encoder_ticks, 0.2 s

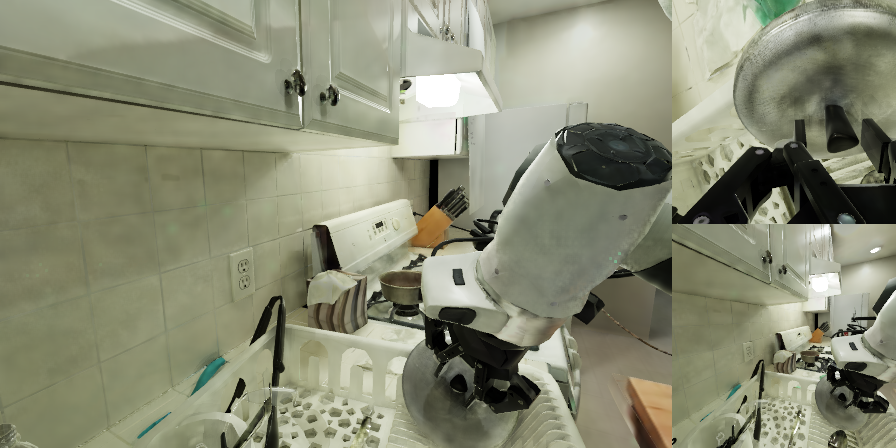R joints 29 -2 -4 -152 -59 143 11, 413 110 118, 31 -41 -86, -84 30 -45, 45. Camera 362 529 401, 47 -87 -17, -88 -48 -2
2379,2029,2003,318,1376,3671,2170,45

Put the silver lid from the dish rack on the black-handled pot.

2378,2026,2006,315,1375,3669,2171,45
